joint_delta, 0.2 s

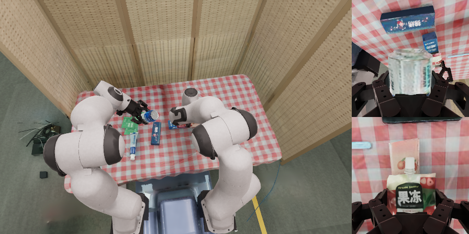R joints 31 19 -14 -134 10 153 51, 503 -106 72, 2 1 -100, -100 -5 -2, 73. L joints -20 4 23 -132 -47 110 -89, 455 134 217, -18 -69 -71, 97 -25 0, 64. Camera -96 -2 1202, 49 -3 -87, -4 -100 1

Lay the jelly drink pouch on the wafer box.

R488521506523509496482460 L500500500500500500500460
